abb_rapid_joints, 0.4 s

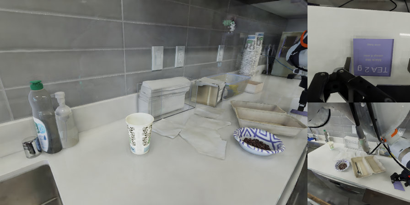R joints -38 41 -27 -91 21 125 -76, 341 -597 26, -3 1 -100, -7 100 2, 89. Camera 230 488 345, 72 -59 -36, -63 -78 2
MoveAbsJ [-38.3,41.0,-26.5,-90.7,20.8,125.5,-75.9], vmax, fine, tool0;
g_MoveTo 88.6;

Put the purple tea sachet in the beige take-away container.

MoveAbsJ [-39.6,42.6,-24.9,-91.6,22.9,129.6,-77.7], vmax, fine, tool0;
g_MoveTo 88.1;
